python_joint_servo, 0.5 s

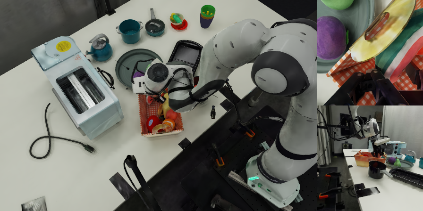R joints -6 22 19 -129 -49 159 -43, 565 138 55, 28 -10 -96, -95 -17 -26, 44. Camera 113 469 1059, 35 -29 -89, -65 -76 -1
arm.servo_j([-0.111, 0.378, 0.333, -2.260, -0.849, 2.779, -0.758])
arm.gripper.move(0.044)

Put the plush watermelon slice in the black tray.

arm.servo_j([-0.114, 0.363, 0.338, -2.273, -0.841, 2.779, -0.761])
arm.gripper.move(0.005)
